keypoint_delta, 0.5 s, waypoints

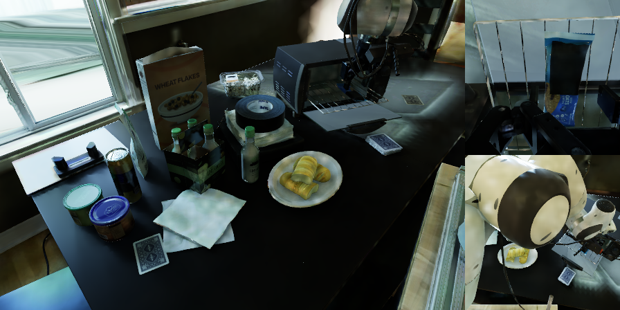R 406 422 948, -4 98 19, -97 1 -25, 65. Camera 545, -3 59 80, 100 4 0

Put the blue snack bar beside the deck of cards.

R501537509456499496532497516
